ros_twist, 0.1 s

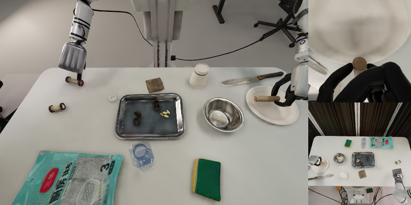R 305 -360 51, -20 2 -98, 98 -1 -20, 48, tips -37 87 126, -52 126 139, -39 71 78, -49 76 61, -64 78 50. L 431 411 56, -2 -51 -86, 100 -6 1, 21, tips 19 96 117, 42 117 141, 33 73 79, 47 77 69, 61 81 58. Camera 719 7 469, -53 -6 -84, -5 100 -4

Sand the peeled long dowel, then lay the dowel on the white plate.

right_twist: {linear: {x: 0.007, y: -0.124, z: 0.009}, angular: {x: -0.03, y: -0.45, z: -0.61}}
right_gripper: {position: 0.039}
right_thumb: {thumb_x: 0.007, thumb_y: 0.013, thumb_z: -0.014}
right_index: {index_x: 0.001, index_y: -0.011, index_z: -0.002}
right_middle: {middle_x: 0.000, middle_y: 0.000, middle_z: 0.000}
right_ring: {ring_x: 0.000, ring_y: 0.000, ring_z: 0.000}
right_little: {little_x: 0.000, little_y: 0.000, little_z: 0.000}
left_twist: {linear: {x: 0.036, y: 0.143, z: -0.066}, angular: {x: 0.06, y: 0.05, z: 0.40}}
left_gripper: {position: 0.000}
left_thumb: {thumb_x: 0.000, thumb_y: 0.000, thumb_z: 0.000}
left_index: {index_x: 0.000, index_y: 0.000, index_z: 0.000}
left_middle: {middle_x: 0.000, middle_y: 0.000, middle_z: 0.000}
left_ring: {ring_x: 0.000, ring_y: 0.000, ring_z: 0.000}
left_little: {little_x: 0.000, little_y: 0.000, little_z: 0.000}
